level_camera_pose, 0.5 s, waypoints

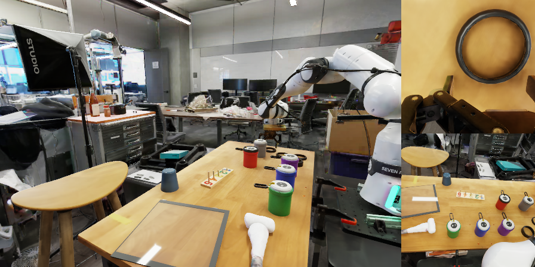R 459 418 1327, 0 100 0, -99 0 15, 82. Camera 426, 0 23 97, 100 1 0
R615605582500600500401500515082

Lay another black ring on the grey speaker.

R615605578500600500404500527083
